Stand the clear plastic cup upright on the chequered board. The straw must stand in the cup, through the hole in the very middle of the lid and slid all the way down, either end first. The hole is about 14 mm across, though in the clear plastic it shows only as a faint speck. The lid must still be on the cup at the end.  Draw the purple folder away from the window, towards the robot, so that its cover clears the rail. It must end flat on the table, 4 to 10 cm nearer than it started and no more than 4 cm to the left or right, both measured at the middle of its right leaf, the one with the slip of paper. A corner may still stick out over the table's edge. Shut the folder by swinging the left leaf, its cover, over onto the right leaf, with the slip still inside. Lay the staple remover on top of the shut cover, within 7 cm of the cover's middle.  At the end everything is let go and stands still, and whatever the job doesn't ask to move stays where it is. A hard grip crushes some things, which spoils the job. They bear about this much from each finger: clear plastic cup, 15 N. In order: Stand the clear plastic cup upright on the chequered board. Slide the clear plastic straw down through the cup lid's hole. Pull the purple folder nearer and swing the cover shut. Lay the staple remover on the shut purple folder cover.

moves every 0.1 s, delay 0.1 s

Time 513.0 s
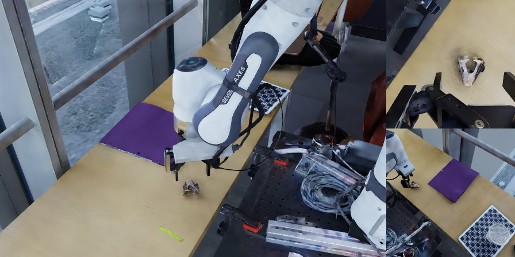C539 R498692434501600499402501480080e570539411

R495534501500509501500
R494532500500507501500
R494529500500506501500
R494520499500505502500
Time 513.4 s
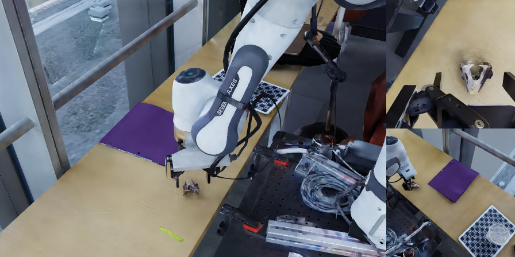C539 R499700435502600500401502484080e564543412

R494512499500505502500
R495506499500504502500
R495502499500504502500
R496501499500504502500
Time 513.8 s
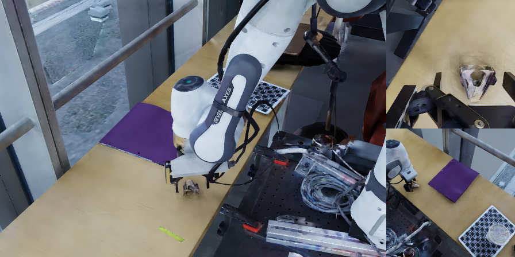C539 R498704435503600500401503485080e561546413

R497501499500504502500
R497501499500504502500
R498501499500503502500
hold
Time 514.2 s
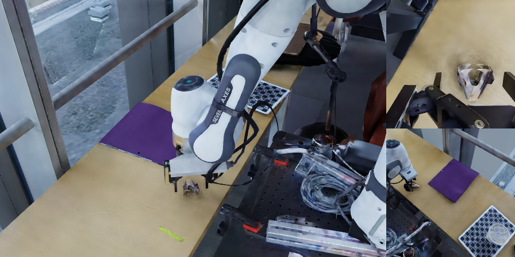C539 R497704435501600500401501487080e561546413

hold
hold
hold
R502499499
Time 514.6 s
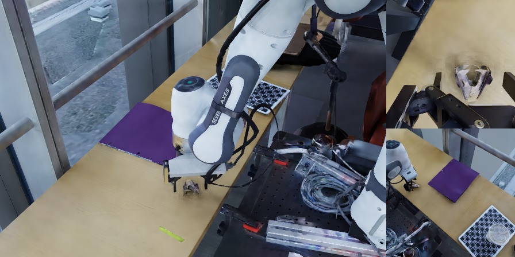C539 R497704435500600500401500489080e560547413

R502499499
R502499499
R502499499
hold
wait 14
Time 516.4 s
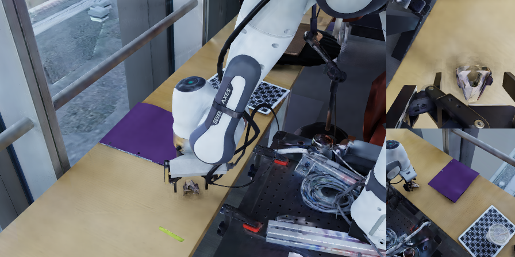C539 R497704435500600500401500488080e561546412

hold
R500501501500500499460
R500501501500500499460
R500501501500500499460
R500501501500500499460
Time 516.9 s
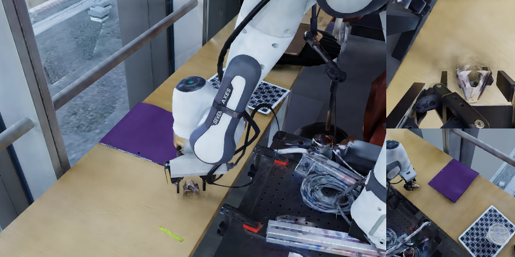C539 R497704435500600500401500488067e561546412

R500501501500500499460
R500501501500500499460
R500502501500500499463
R500502501500500499473
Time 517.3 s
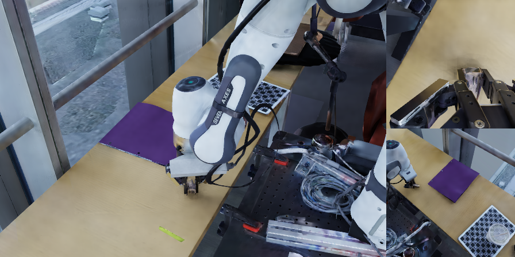C539 R497704435500600500401500488026e561546412

R500502501500500499474
R500502501500500499474
R500500501
R500498501
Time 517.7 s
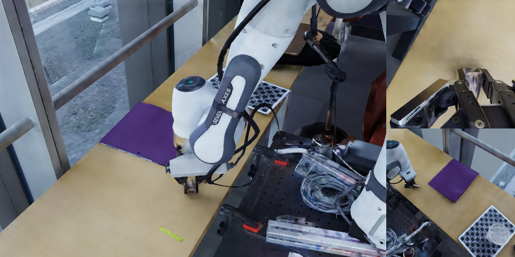C539 R497704435501600500401501488026e561546412

R499488500
R499479500
R498470500
R498463500
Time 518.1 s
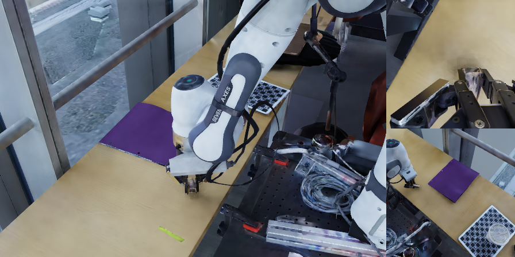C539 R498702435502600500401502488026e562545412

R499467499
R502474499
R504484499
R506492500
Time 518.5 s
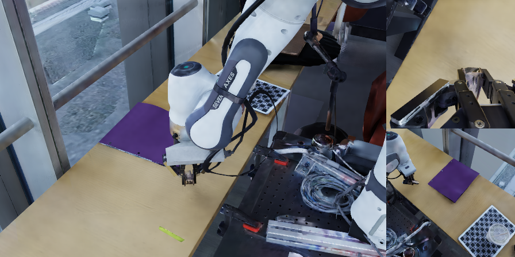C539 R496694435501600499401501489026e566541411

R506495500
R505496500
R504496500
R503496500
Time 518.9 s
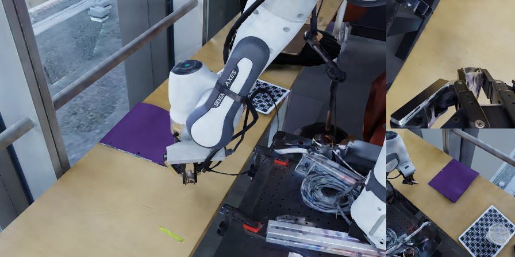C539 R497694435502600499401502489026e567541411

R503496500
R502496500
R501497500
hold
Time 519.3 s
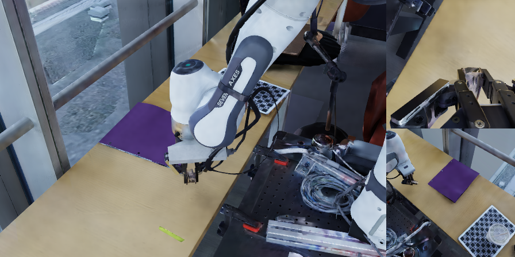C539 R497693435502600500401502488026e568540410

hold
R499501501
R498502501
R498502501
R498502501
R498502501
R499502501
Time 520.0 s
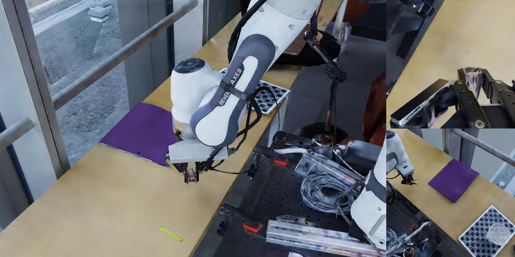C539 R498692435501600500401501488026e569540410

R499502501
R499502501
R499502501
R500502501
R500502500
R500502500
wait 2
